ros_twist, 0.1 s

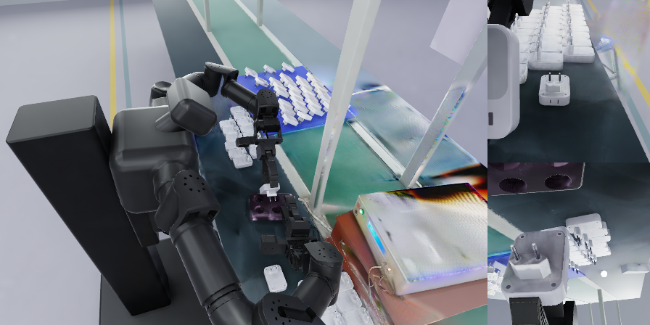R 343 -97 171, 16 95 -28, 16 26 95, 40. L 313 -28 175, -12 -85 -51, -1 52 -86, 82. Camera 22 -679 1002, 20 69 -70, 96 -28 0

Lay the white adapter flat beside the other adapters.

right_twist: {linear: {x: -0.001, y: -0.041, z: 0.077}, angular: {x: 0.31, y: 0.02, z: -0.01}}
right_gripper: {position: 0.040}
left_twist: {linear: {x: 0.019, y: -0.033, z: 0.056}, angular: {x: -0.64, y: 0.21, z: 0.13}}
left_gripper: {position: 0.070}
